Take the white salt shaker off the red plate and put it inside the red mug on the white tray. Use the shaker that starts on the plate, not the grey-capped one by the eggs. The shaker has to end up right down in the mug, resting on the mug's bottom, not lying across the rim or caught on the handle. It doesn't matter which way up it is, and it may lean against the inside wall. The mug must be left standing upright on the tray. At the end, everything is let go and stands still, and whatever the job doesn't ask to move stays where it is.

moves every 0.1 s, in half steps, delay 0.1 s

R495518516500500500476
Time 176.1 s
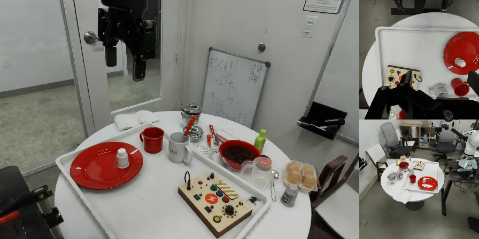C530 R476537359492600499429495570084e397434282

R488536531500500500476
R483558550500500497478
R478572564500502497487
R477578570
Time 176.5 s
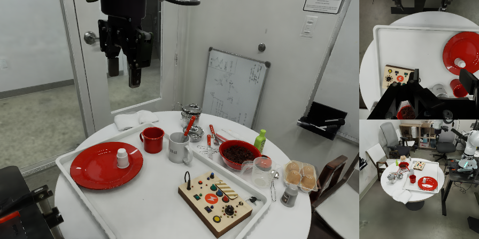C530 R474543363494600498428496569060e399434285

R484558555
R485558554
R485560556503506498500
R481566564503506498500
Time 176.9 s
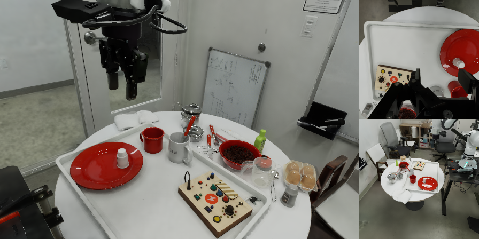C530 R472552370494600498428497569060e404433292

R482554553
R482558556
R483560558
R482568566503504498500
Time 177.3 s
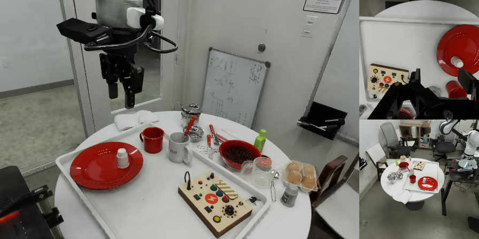C530 R469560377495600498428498569060e409433298

R485554556
R487556560
R488558564
R488566571
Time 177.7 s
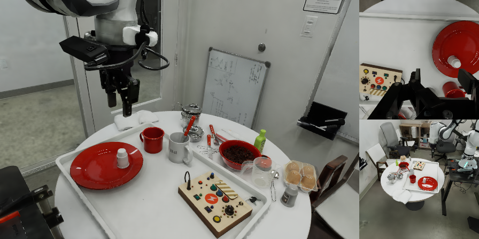C530 R465570384496600499428498569060e415435307

R492554559502504499500
R493560560
R492564563500504497500
R492570569501504494500
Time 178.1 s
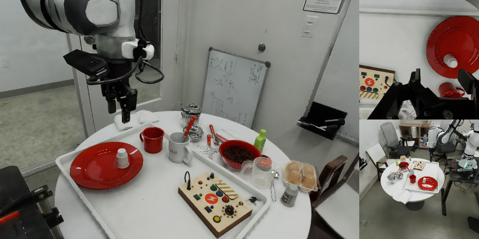C530 R463579391496600499428498570060e420438315

R493556558
R492562559
R493566560
R490572567
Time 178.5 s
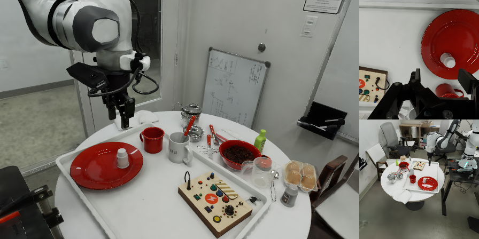C530 R461587397497600499429499570060e424441323

R495560556
R494564559500504497500
R496570561
R495578564501502494500
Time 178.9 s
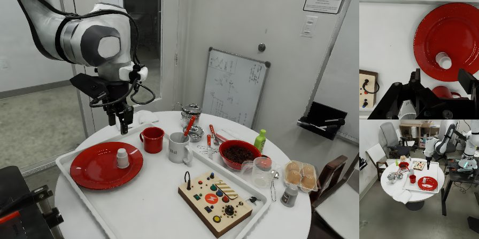C530 R458598404497600499429499570060e429448333

R500564553
R500570550
R502568549
R503566548
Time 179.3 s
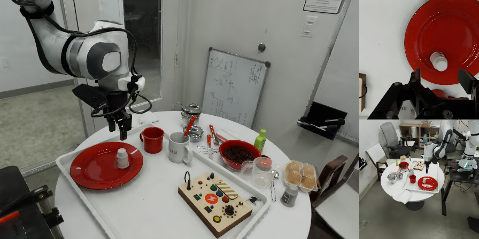C530 R455608410498600499429499570060e431454342

R504562545
R506548538
R508542531
R509534526
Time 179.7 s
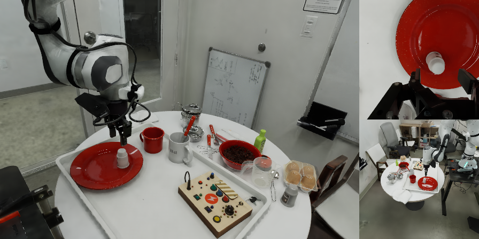C530 R454616414498600499429499570060e433460348

R510530523
R508526521
R508522521
R509518518
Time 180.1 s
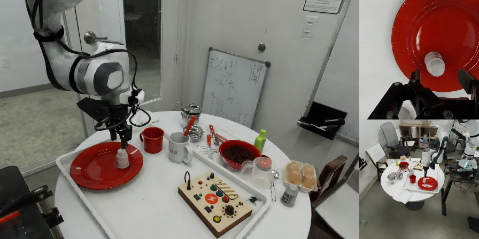C530 R454619415498600499429499570060e433463350

R509518516
R509518516
R508516514
R510512513
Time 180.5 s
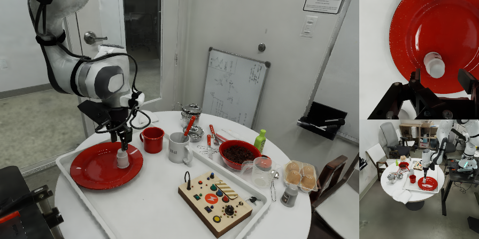C530 R454622416498600499429499570060e434466352

R510506513
R510502513
R510502513
R510500513
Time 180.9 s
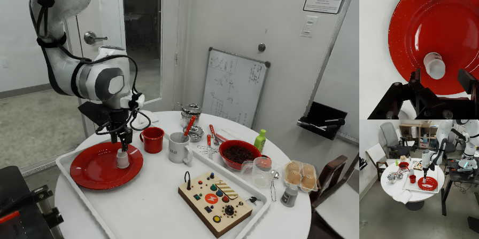C530 R454623416498600499429499570060e434466353

R507502510
R505502506
R502502503
hold
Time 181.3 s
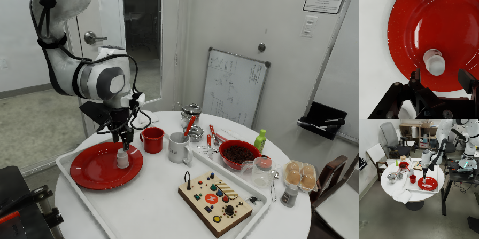C530 R455623417500600500429500571060e434467353

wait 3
R499510498
R500522500
R500530500
R500534500
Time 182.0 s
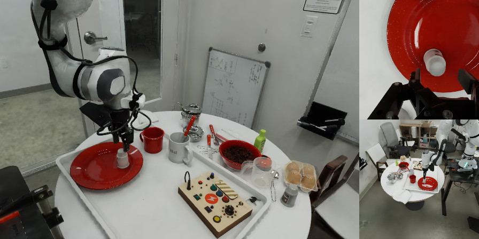C530 R455624417500600500429500571060e434468354

R501530502
R500526503
R501522504
R501518504
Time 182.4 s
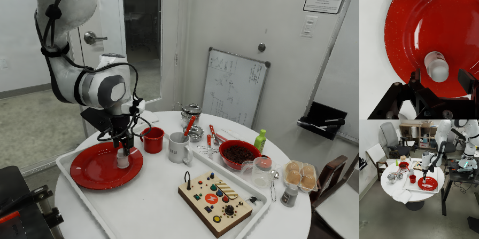C530 R455629417500600499429500571060e435471356

R501516504502502499490
R501514502500502500490
R500510500500500500492
R501506502
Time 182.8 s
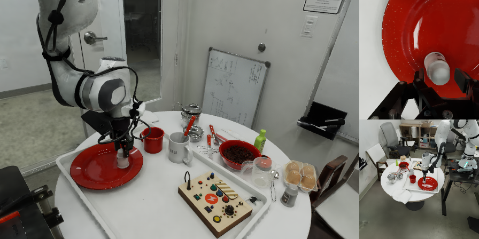C530 R455631417500600500430500571050e435473357

hold
hold
hold
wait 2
R500500500500500500460
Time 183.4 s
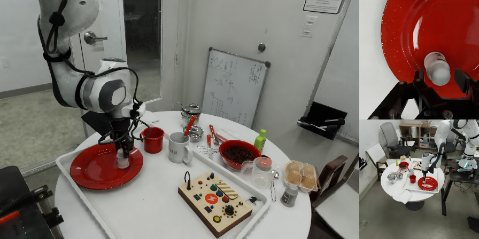C530 R455632418500600500430500571050e435473357

R500500500500500500460
R500500500500500500460
R500500500500500500462
R500500500500500500464
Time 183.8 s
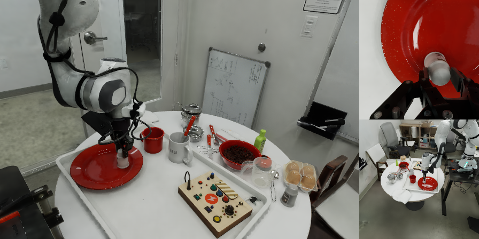C530 R455632418500600500430500571037e435473357

R500500500500500500464
R500486500500500500464
R500474500
R500444500
R499416498
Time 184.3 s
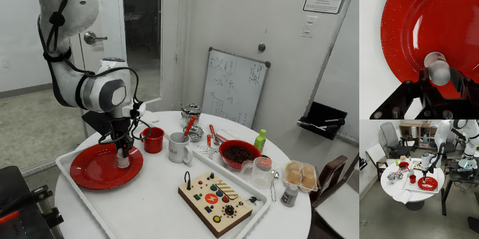C530 R456631418500600500430500571037e435472356

R504382502
R506358498
R522362513
R536376528495500504490
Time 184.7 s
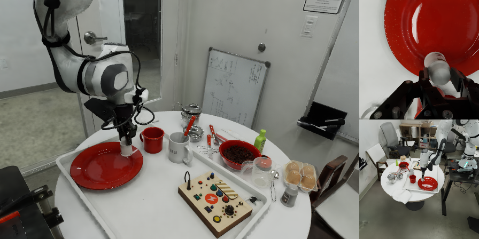C530 R459616423502600502430501571037e433466353

R547416540496500505490
R554452552498498507490
R548480551496498508490
R546500555496498508490
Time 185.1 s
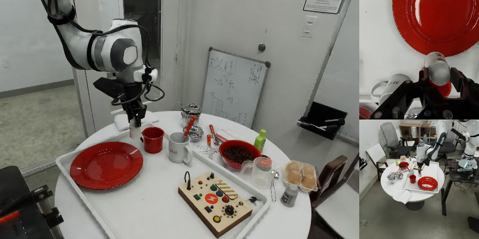C530 R469605430504600501431502572037e433463350

R542512559497498510490
R536518555497496510490
R532516549499496508490
R519512536499496508490
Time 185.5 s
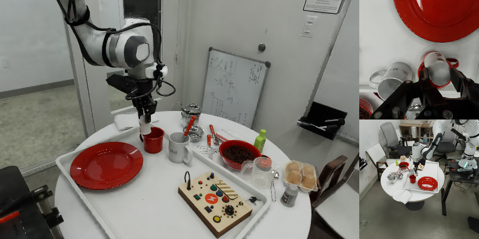C530 R476606438504600501431502572037e436468353

R514508529499498508490
R511504524497498510490
R510502523497498510490
R507502520499498508490
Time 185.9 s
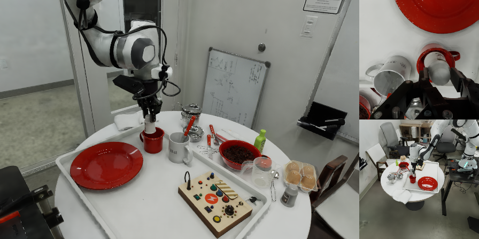C530 R479607442504600500431503572037e438472355

R506502518499498508490
R502502513499496508490
R504500512497496510490
R504500512497496510490
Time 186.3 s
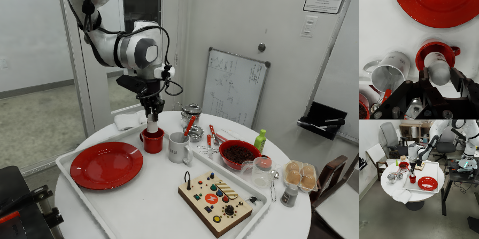C530 R481608444504600500431503572037e439475356

R503500510499498508490
R499500506500498510490
R495498504500498510490
R493498500499498508490
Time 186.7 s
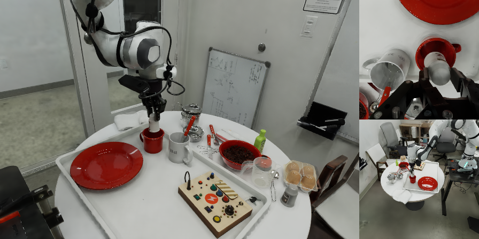C530 R482608445504600500431503572037e439476357

R493496500499498508490
R490496500499498508490
R493496500499498508490
R496496501499498506490
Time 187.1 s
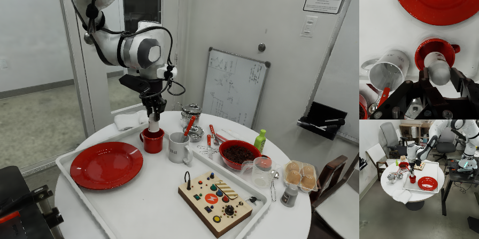C530 R481608446502600500430501572037e440476357

R499498498
hold
hold
hold
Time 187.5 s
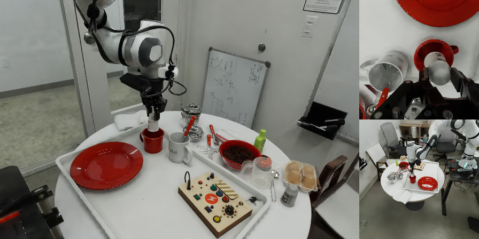C530 R481608445500600500430500571037e441477357

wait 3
R500510500
R500522500
R501542502
R502558503
R505570506
R507576510
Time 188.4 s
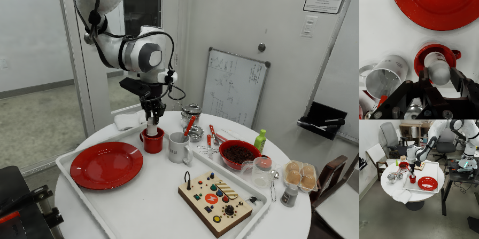C530 R480613444499600498430500571037e441479358

R508556511
R510550513
R512542513505500496490
R512538513505500496490
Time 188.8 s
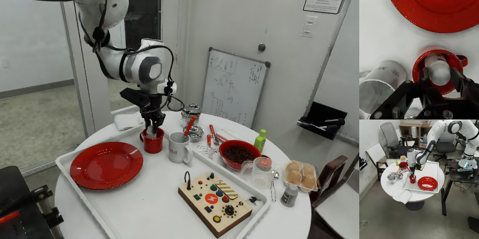C530 R480623444498600498430500571037e443486360

R511530512504500495490
R511528512504500495490
R510524510504500495490
R510522510504500495490
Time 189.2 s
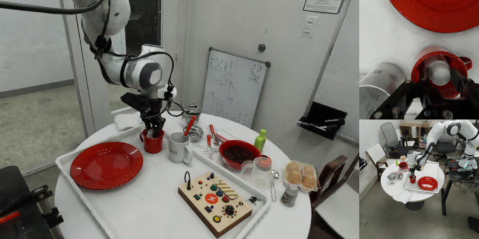C530 R480627444498600498430500571037e443489361

R512520509504500495490
R512520509504498495490
R512520509504498495490
R512518509505498494490
